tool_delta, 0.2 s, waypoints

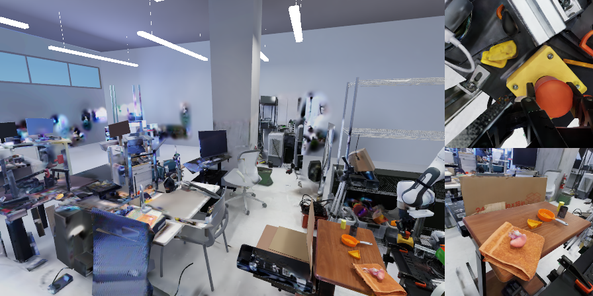R 1176 828 1170, 4 98 -17, -98 1 -20, 38. Camera 888, 0 22 98, 100 0 0

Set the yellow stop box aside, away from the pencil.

R501500499500500500462
